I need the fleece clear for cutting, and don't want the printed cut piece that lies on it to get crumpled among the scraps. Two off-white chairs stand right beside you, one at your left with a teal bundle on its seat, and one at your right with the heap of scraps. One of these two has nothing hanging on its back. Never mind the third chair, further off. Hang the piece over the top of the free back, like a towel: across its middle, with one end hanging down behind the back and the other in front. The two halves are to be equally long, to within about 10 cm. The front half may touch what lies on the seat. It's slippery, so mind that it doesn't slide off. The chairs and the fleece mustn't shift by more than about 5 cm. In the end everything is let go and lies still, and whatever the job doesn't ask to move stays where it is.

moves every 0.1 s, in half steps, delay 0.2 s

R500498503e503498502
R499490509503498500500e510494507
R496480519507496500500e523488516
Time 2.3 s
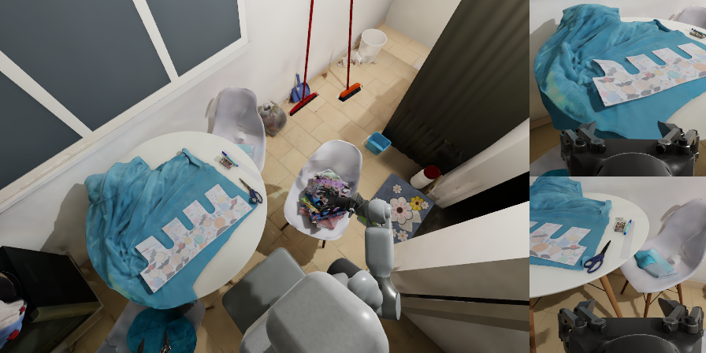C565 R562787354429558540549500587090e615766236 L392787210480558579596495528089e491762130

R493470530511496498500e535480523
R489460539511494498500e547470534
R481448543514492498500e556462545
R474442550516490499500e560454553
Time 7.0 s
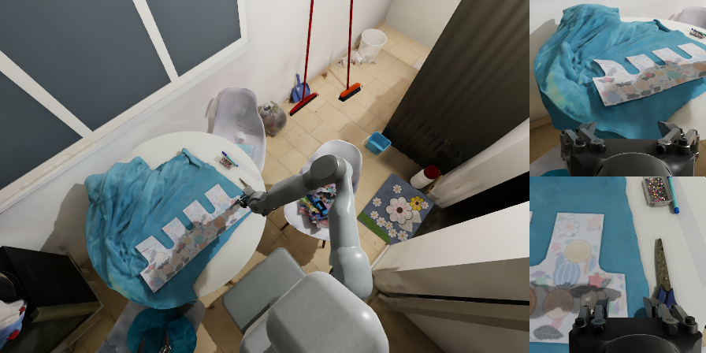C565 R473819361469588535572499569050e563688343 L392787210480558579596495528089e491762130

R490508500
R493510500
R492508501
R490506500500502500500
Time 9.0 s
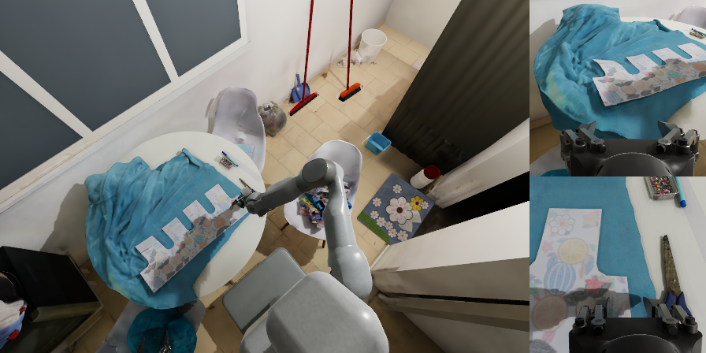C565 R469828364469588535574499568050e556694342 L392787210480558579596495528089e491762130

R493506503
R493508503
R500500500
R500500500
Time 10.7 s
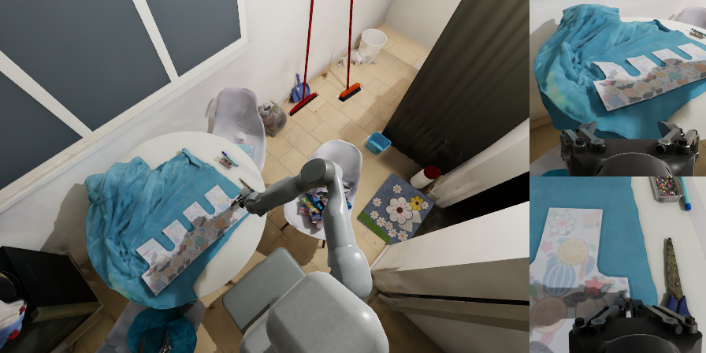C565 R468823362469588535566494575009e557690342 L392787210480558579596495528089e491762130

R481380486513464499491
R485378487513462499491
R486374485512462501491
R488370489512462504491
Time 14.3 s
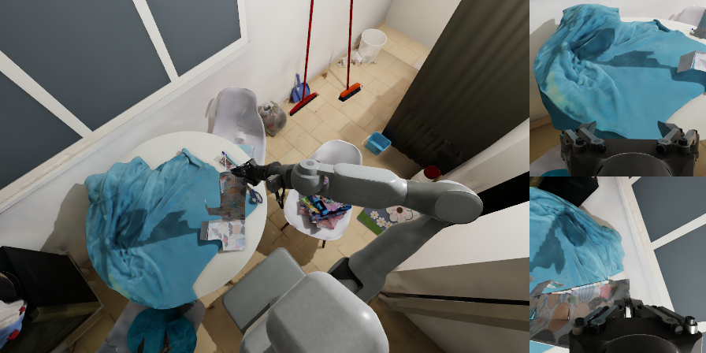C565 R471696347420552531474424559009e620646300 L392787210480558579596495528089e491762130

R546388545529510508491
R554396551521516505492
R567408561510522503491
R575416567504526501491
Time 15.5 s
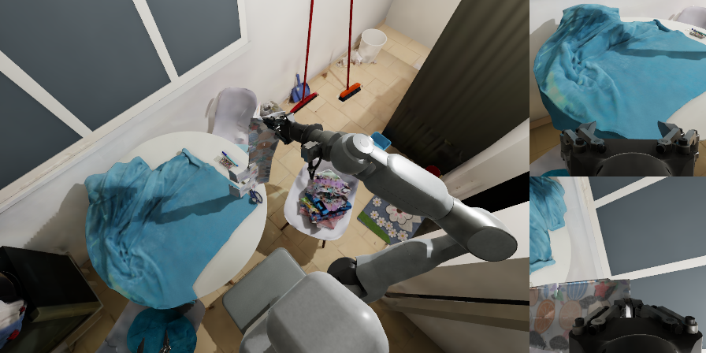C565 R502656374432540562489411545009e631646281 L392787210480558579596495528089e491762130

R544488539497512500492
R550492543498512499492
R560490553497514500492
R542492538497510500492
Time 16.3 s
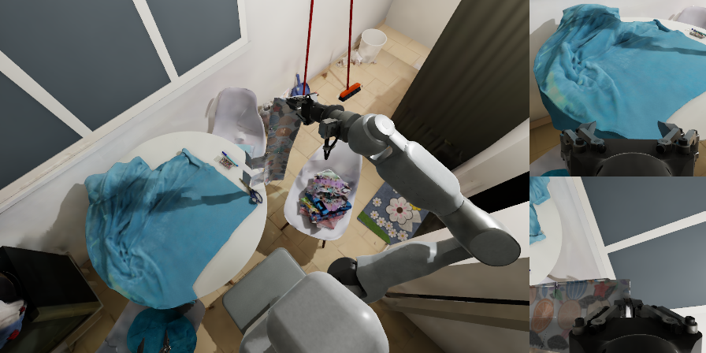C565 R519652389442542570496413549009e632645279 L392787210480558579596495528089e491762130

R542496538498510499492
R549500545498512499492e504512515
R559502555497514500492e505516521
R538504537496508502492
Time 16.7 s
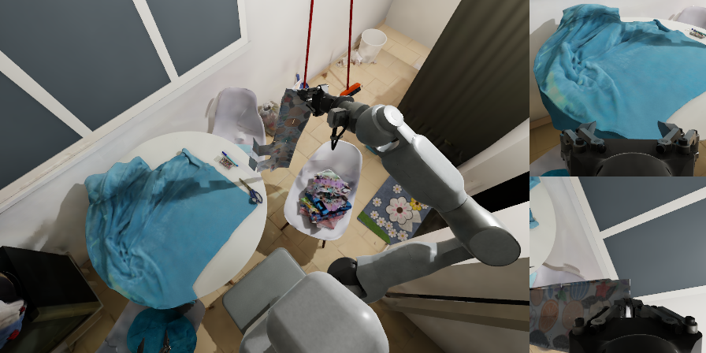C565 R531651399450543575500414550009e632645279 L392787210480558579596495528089e491762130

R539504538497508500492
R549504545500510500492
R559506555499512502492e505518521
R541506539497508500492e507522525
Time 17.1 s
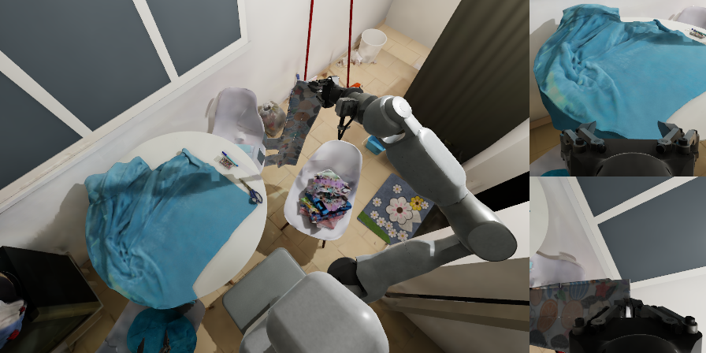C565 R540651406454544577504414551009e632647282 L392787210480558579596495528089e491762130

R539504538499508502492
R543502543500508500492
R556506552499510502492
R541508539499508502492e504520522
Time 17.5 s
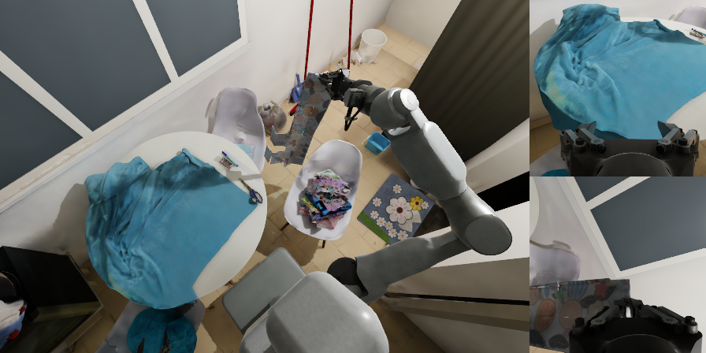C565 R549651415459544580508414551009e633650285 L392787210480558579596495528089e491762130

R541508539500508500492e506526526
R543506543502508501492
R554506551502510501492
R539508538500506500492
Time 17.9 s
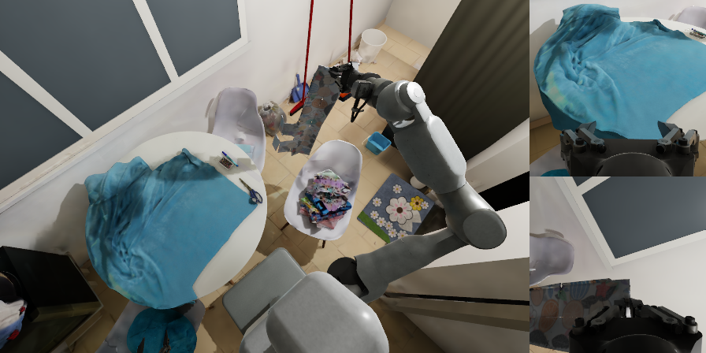C565 R557652422463544582511414551009e633652288 L392787210480558579596495528089e491762130

R542508540500508500492e500522524
R551508546500508500492e501526530
R553508553500508503492
R538506537502506501492
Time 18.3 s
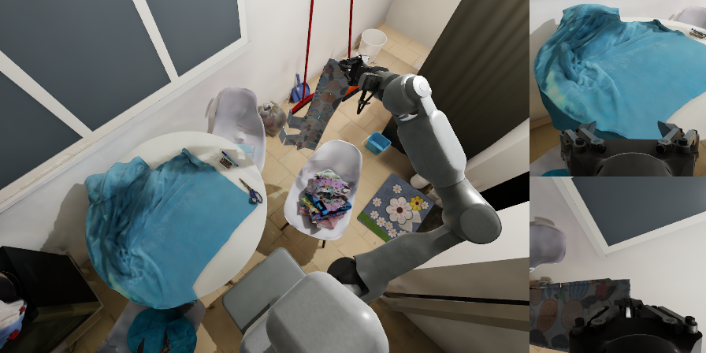C565 R568652431469543585514414549009e633654292 L392787210480558579596495528089e491762130

R539506538503508500492
R547506544504508498492e499524526
R559510552504510498492e499530532
R535508537
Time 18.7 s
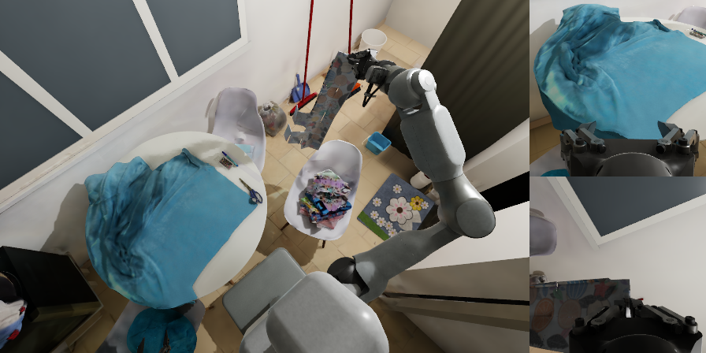C565 R577652439474541587516413546009e632657295 L392787210480558579596495528089e491762130

R536508538504504501492
R548504547507506500492
R559510552508508499492
R542510538504506498492e498526523
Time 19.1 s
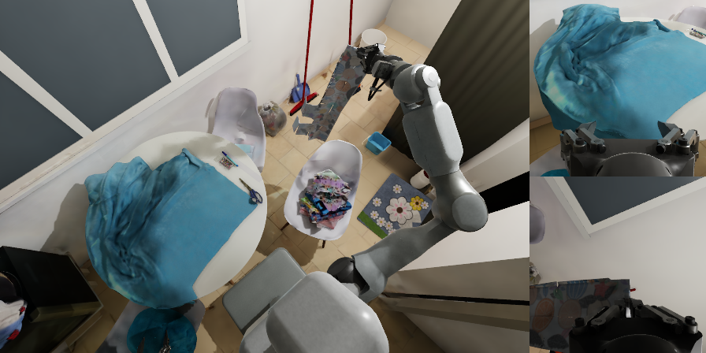C565 R586652447477538590518411542009e632661299 L392787210480558579596495528089e491762130

R540510536506506499492e498528523
R543506546510506500492
R556512552510508497492
R542512538505506496492
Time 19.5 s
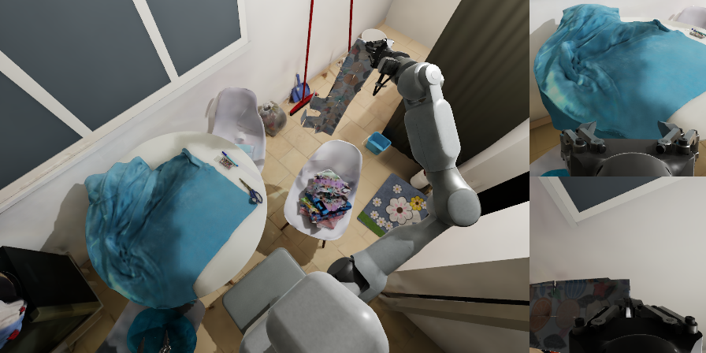C565 R594652454481533592518409537009e631664303 L392787210480558579596495528089e491762130

R542508538508506496492
R547504544512506494492e492516519
R559510552511508495492
R540512536507506497492
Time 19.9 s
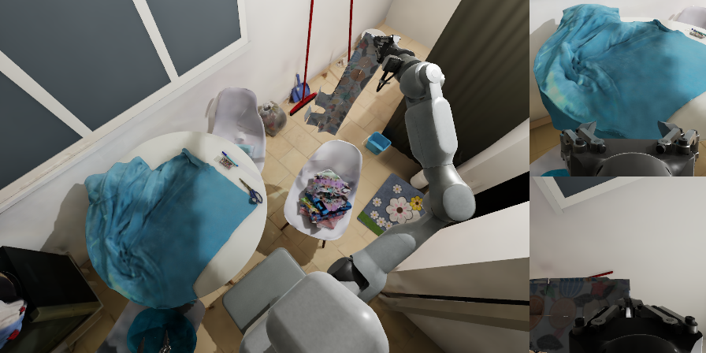C565 R603652462486527595517406529009e630666305 L392787210480558579596495528089e491762130

R542512538508508496492
R547506544510510493492
R559512552510514493492
R539512538506510495492
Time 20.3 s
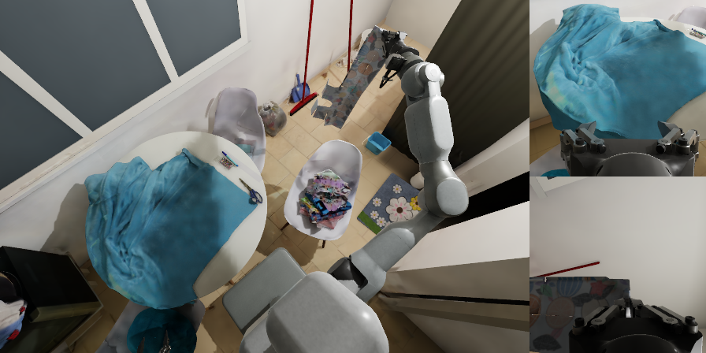C565 R613652470492520598515403521009e628667309 L392787210480558579596495528089e491762130

R538508537507508493492
R547500544513510489492
R557506548513514489492
R540512536509510491492
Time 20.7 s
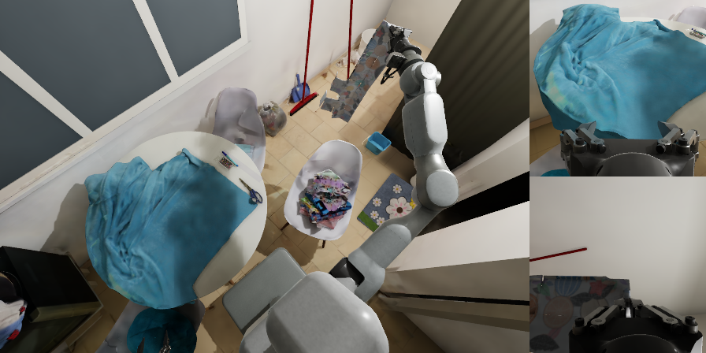C565 R622653479500513599513402513009e623667314 L392787210480558579596495528089e491762130

R531510529509508491492
R530504527509508494492
R527506524508506496492
R520504520506506495492
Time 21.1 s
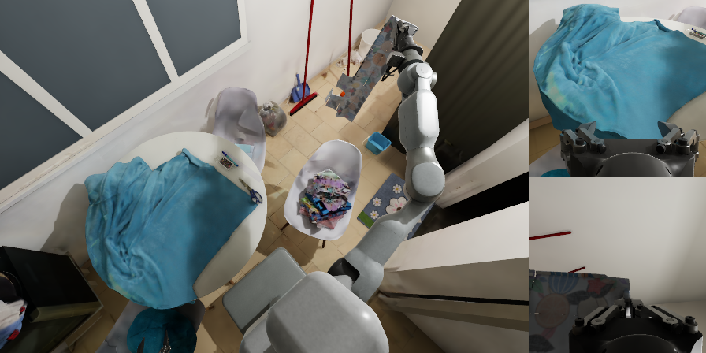C565 R631653486508504600508400503009e617667319 L392787210480558579596495528089e491762130

R518506516506504495492
R511504513505504496492
R513504509
R506502509502502497492
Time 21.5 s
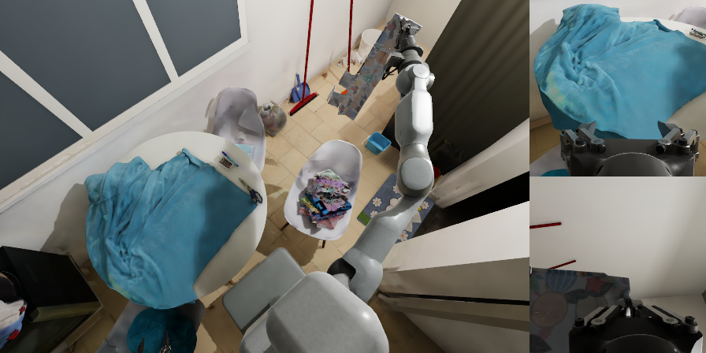C565 R636654489512499599506400498009e613669323 L392787210480558579596495528089e491762130

R509500509
R506502509504502498492
R509500509
R503502507
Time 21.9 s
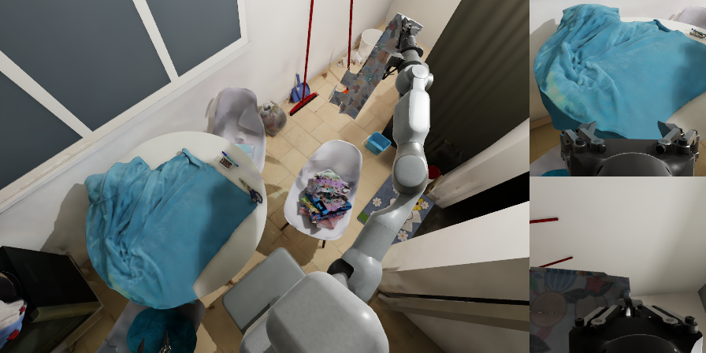C565 R637654491513497599505400497009e611670325 L392787210480558579596495528089e491762130

hold
hold
hold
hold
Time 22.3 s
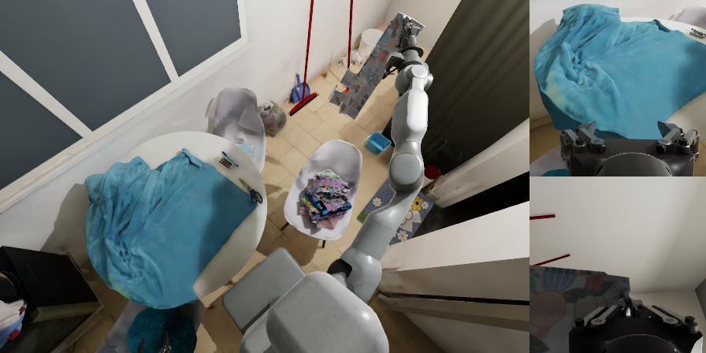C565 R638654491514496599504400496009e609670326 L392787210480558579596495528089e491762130

hold
R502528501497500500492e510510497
R504602501490496500492e534534490
R505696494480488503492e562570478
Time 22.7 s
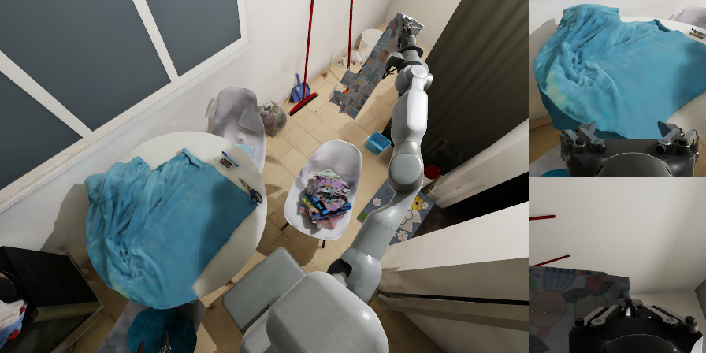C565 R638654492513496599504400496009e612673325 L392787210480558579596495528089e491762130

R500760476477482505492e586602463
R488766452480480508492e594624445
R473736431484478508492e591632428
R468678418493478510492e578630418
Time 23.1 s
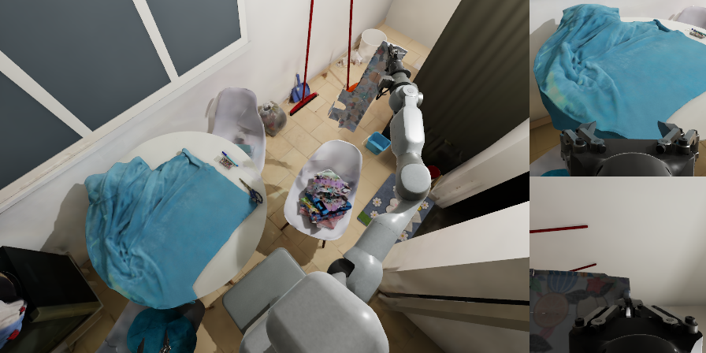C565 R635696488502509600503400509009e623687319 L392787210480558579596495528089e491762130

R477620415501484508492e564618415
R488572425505490506492e544594426
R493530451506494505492e526560450
R499510477e509528477
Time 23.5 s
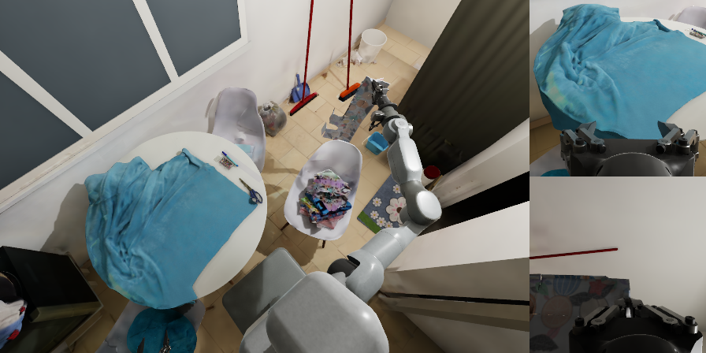C565 R629721475490512599504401512009e635706308 L392787210480558579596495528089e491762130

R500504493
hold
hold
hold
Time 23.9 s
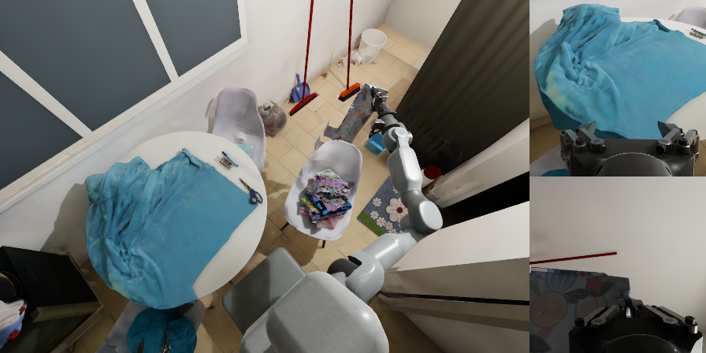C565 R629723470488509599505401510009e637713302 L392787210480558579596495528089e491762130

hold
hold
hold
hold
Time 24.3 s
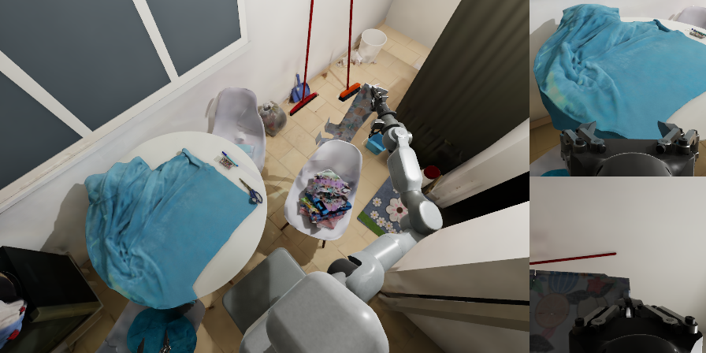C565 R629723470488509599505401510009e637713302 L392787210480558579596495528089e491762130

hold
hold
hold
hold
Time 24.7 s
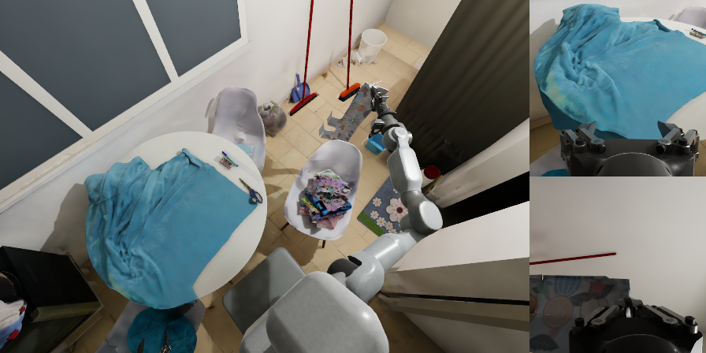C565 R629723470488509599505401510009e637713302 L392787210480558579596495528089e491762130

hold
hold
hold
hold
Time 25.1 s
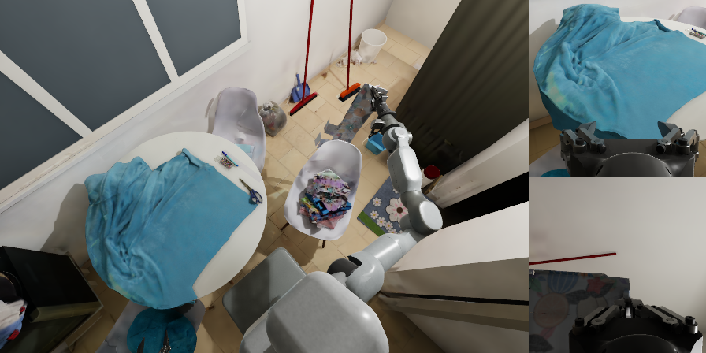C565 R629723470488509599505401510009e637713302 L392787210480558579596495528089e491762130

hold
hold
hold
hold
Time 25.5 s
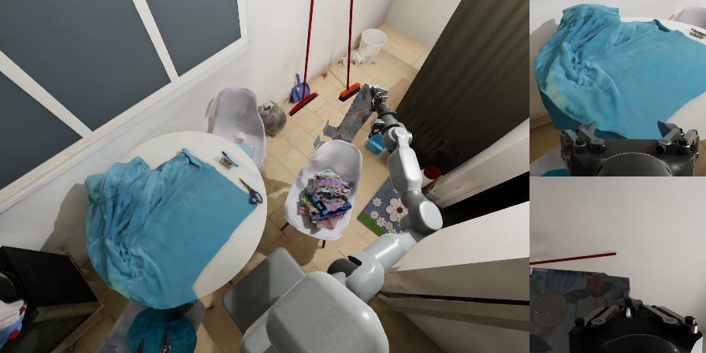C565 R629723470488509599505401510009e637713302 L392787210480558579596495528089e491762130

hold
hold
hold
hold
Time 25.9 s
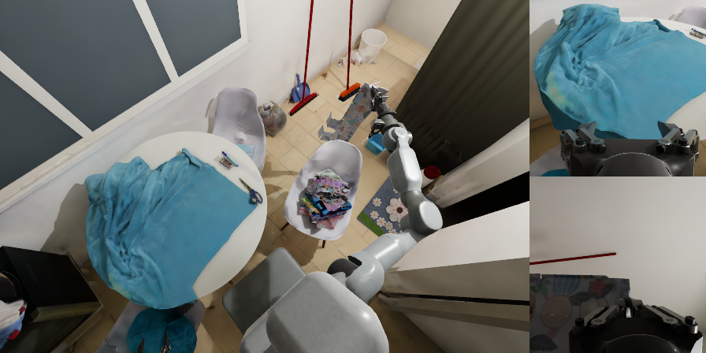C565 R629723470488509599505401510009e637713302 L392787210480558579596495528089e491762130

hold
hold
hold
hold
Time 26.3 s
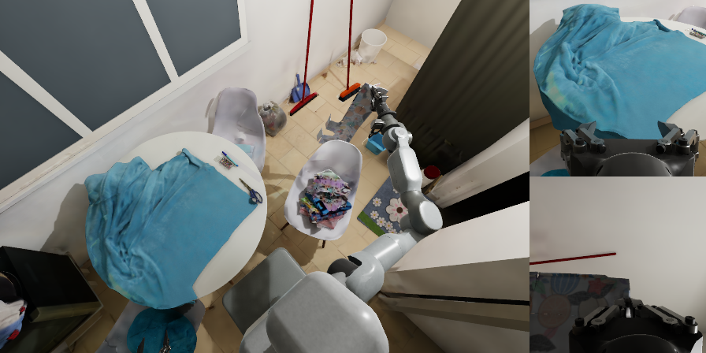C565 R629723470488509599505401510009e637713302 L392787210480558579596495528089e491762130

hold
hold
hold
hold
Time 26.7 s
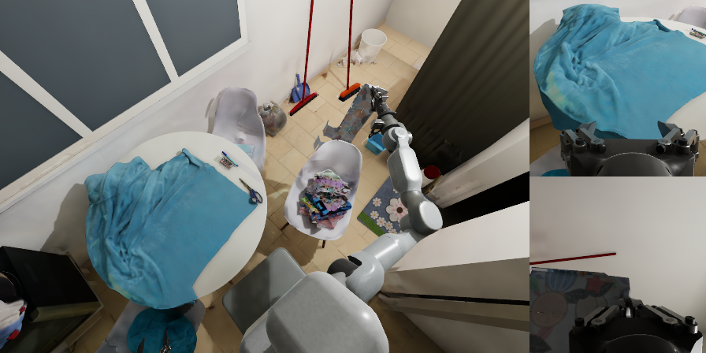C565 R629723470488509599505401510009e638713302 L392787210480558579596495528089e491762130

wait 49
R500524480497500500492
R496546460496502499492
R500564448494502501492
R500544466
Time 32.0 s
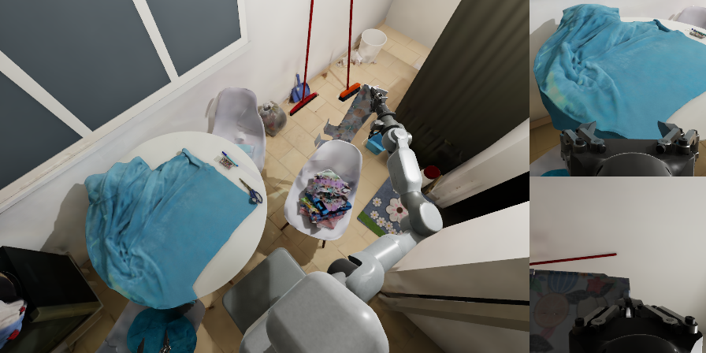C565 R628726467489510599505401511009e639715300 L392787210480558579596495528089e491762130

R502540462496502502492
R501540451494502501492
R500552438494500501492
R504538456
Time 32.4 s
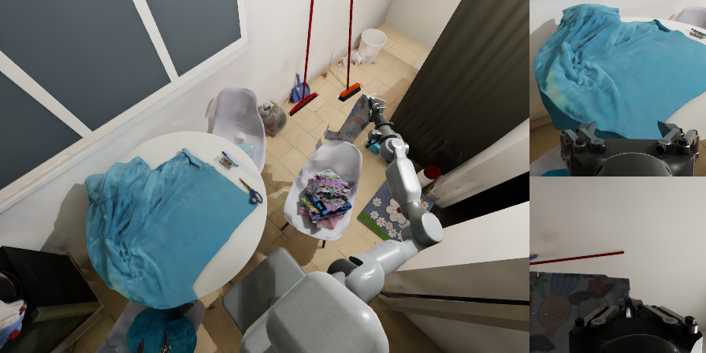C565 R627734459489513599506401513009e641721292 L392787210480558579596495528089e491762130

R502530452496500502492
R499524440
R499530426496502502492
R503526448
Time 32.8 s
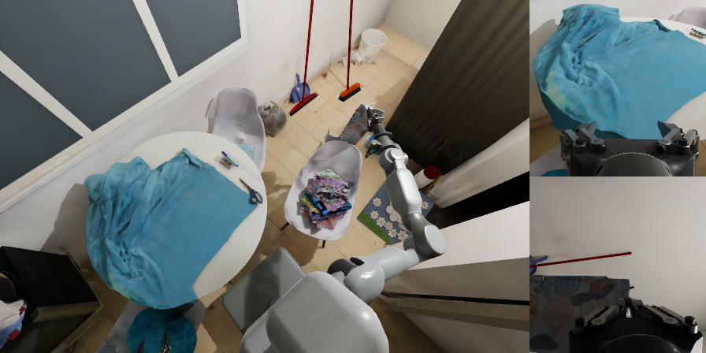C565 R627740449489514598506401515009e643726282 L392787210480558579596495528089e491762130

R499518447
R496516438
R493524424496500502492
R499520447
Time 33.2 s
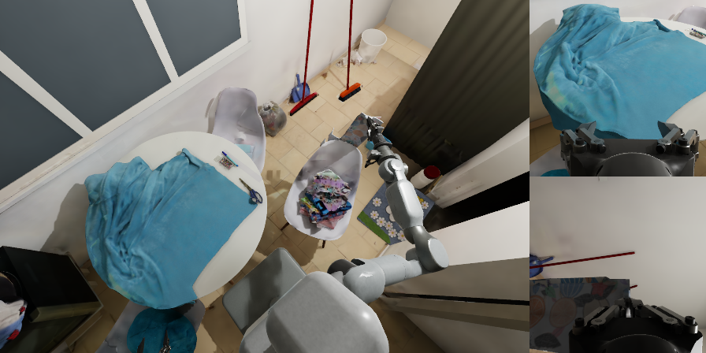C565 R626744437489515598507402516009e645729271 L392787210480558579596495528089e491762130

R493518451
R486524441497500500492
R481530430494500501492
R491520454
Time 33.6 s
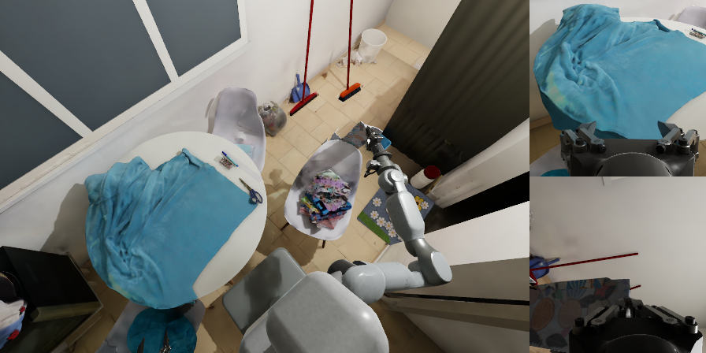C565 R623747426489517598508402518009e645731261 L392787210480558579596495528089e491762130

R489526457496500502492
R485534449494500501492
R478548438493500503492
R485532459
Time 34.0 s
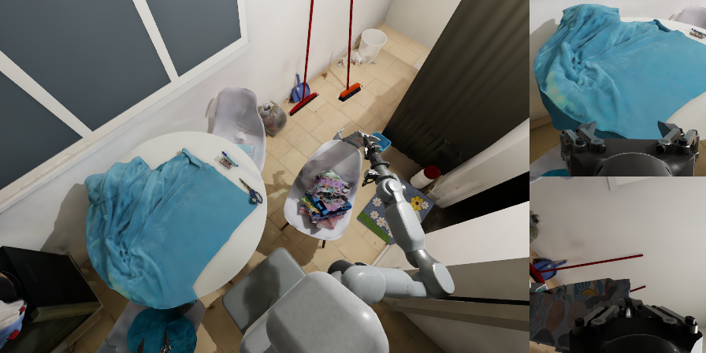C565 R621752417489520597509403521009e645732252 L392787210480558579596495528089e491762130

R487538463493500503492
R484546457492500501492
R480562446490500503492
R488542465493500503492
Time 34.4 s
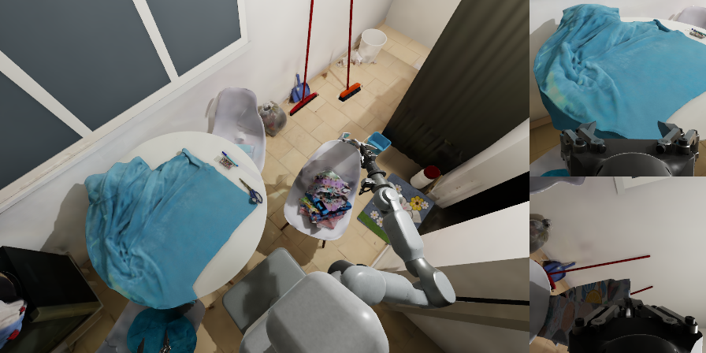C565 R618758410488522597511403523009e644733246 L392787210480558579596495528089e491762130

R491544469492500501492
R487552463490500503492
R481568454488500503492
R489546470493500503492
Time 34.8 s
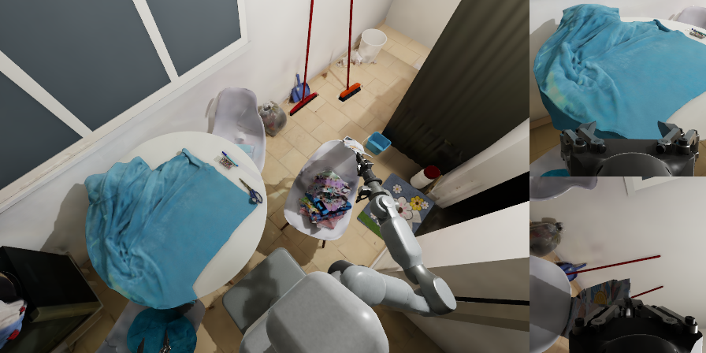C565 R614768402488528595512405529009e643733240 L392787210480558579596495528089e491762130

R490546473493500503492
R488558469490500503492
R485572462486500505492
R493546475490500503492
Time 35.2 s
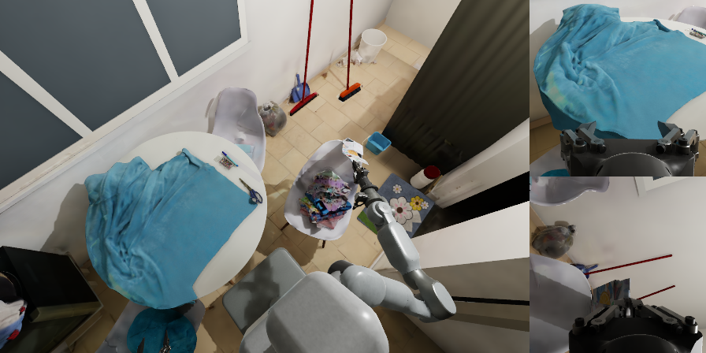C565 R612777396487532594514407534009e642734236 L392787210480558579596495528089e491762130

R494548478493500503492
R491562474490500503492
R489580467486500505492
R494548481492500504492
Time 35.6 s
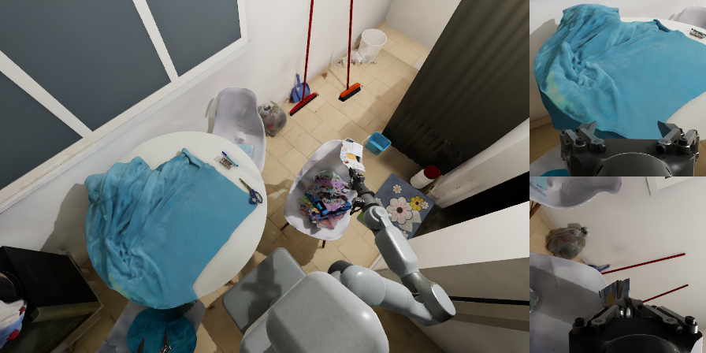C565 R610788391486537592516410539009e642734234 L392787210480558579596495528089e491762130

R494550484492500504492
R494562484489500505492
R492580480486500505492
R493580485488500503492
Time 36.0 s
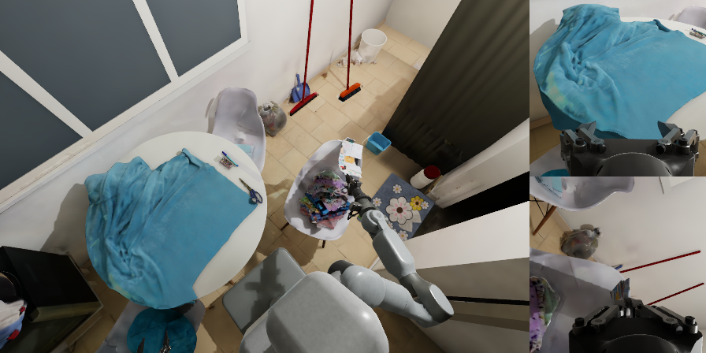C565 R609798387485543589519413545009e641736234 L392787210480558579596495528089e491762130

R493580490489500505492
R495576494489500505492
R498578499489500505492
R499578504489500505492
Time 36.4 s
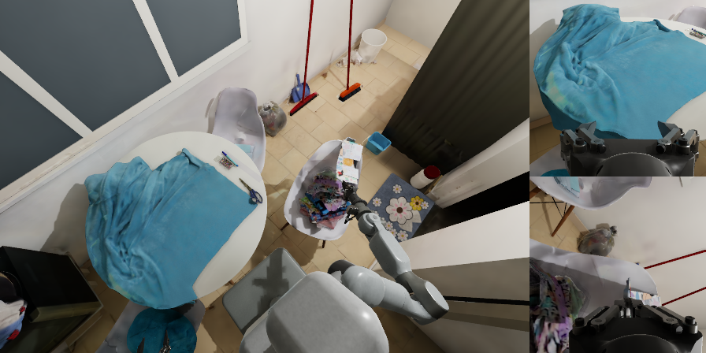C565 R608814384484549586521417551009e640739237 L392787210480558579596495528089e491762130

R501576506489500505492
R503574512489500505492
R504576518489500505492
R505570521490500503492
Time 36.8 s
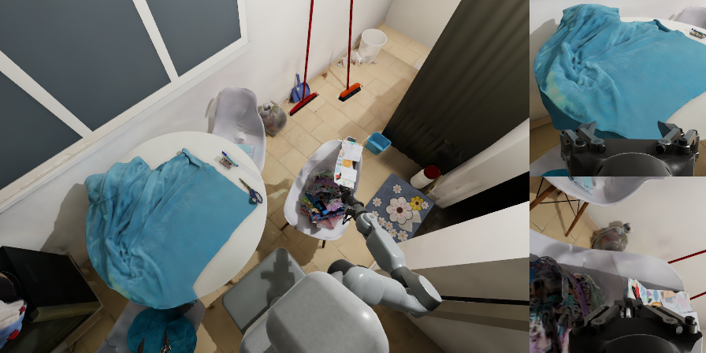C565 R608828385482554582524422557009e638744243 L392787210480558579596495528089e491762130

R507568525492500501492
R509566526492500501492
R510560524492500501492
R506538519494500501492
